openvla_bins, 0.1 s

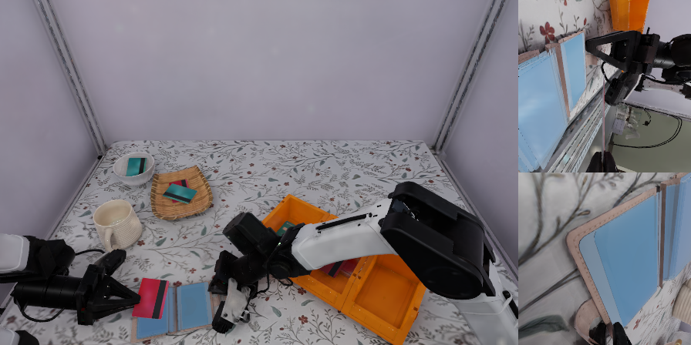R -99 253 715, -68 52 51, -72 -56 -40, 5. L -242 244 624, 96 19 19, 26 -80 -53, 1. Camera 668, -2 -76 -65

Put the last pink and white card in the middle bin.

128 130 128 128 126 133 57 128 128 128 126 129 128 0
